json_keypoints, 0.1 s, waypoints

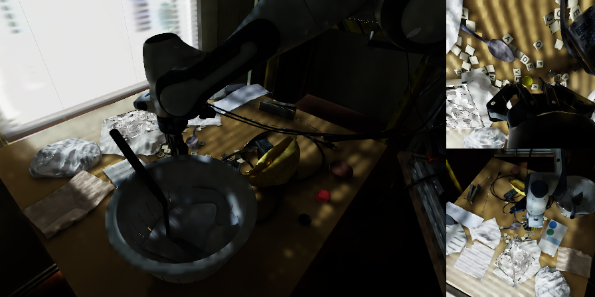R 745 -34 18, -2 0 -100, -70 71 1, 46. Camera 466 484 534, 20 -74 -64, -96 -28 2
{"arm": {"points": [746.9, -34.0, 137.6, 768.0, -57.6, 17.3, 721.7, -10.3, 18.1]}}

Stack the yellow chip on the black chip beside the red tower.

{"arm": {"points": [751.9, -34.8, 132.0, 774.4, -59.3, 12.1, 728.3, -12.0, 12.0]}}
